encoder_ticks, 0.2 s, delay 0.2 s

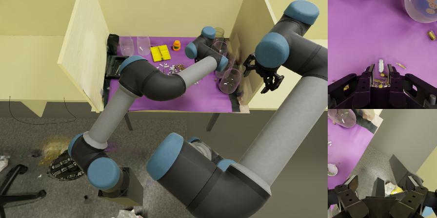R joints -221 -116 98 -71 -91 18, 301 -334 425, -3 1 -100, -85 -52 2, 85. L joints -223 -33 50 -106 -90 15, 699 -218 48, 0 0 -100, -85 -53 0, 24. Camera -152 11 1017, 49 0 -87, 1 -100 1
-462,732,3167,1241,1018,2252,85,-491,1670,2615,836,1025,2216,24

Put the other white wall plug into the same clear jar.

-462,732,3167,1241,1018,2252,85,-491,1673,2614,836,1024,2217,24
